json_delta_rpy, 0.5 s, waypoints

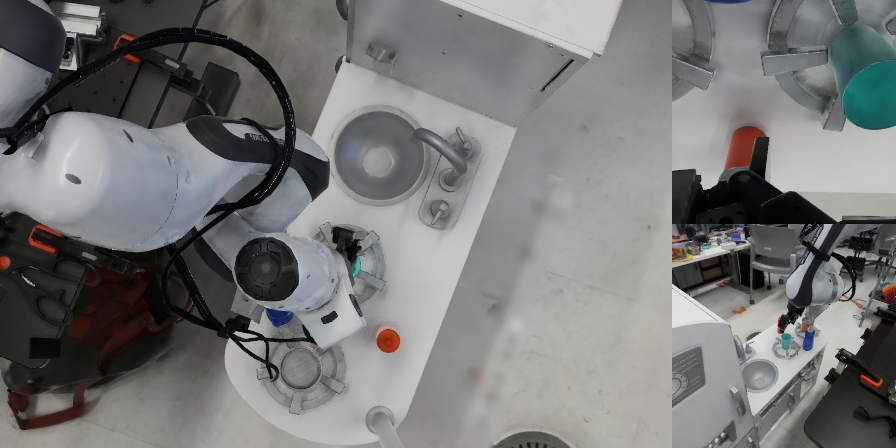R 655 -7 109, 26 10 -96, -15 99 6, 84. Camera 646 -46 1311, -4 9 -100, 91 41 0

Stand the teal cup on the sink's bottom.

{"arm": {"position": {"x": -28.4, "y": 14.6, "z": 17.7}, "rotation": {"roll": -0.5, "pitch": -1.4, "yaw": 5.3}, "grip": 1.00}}
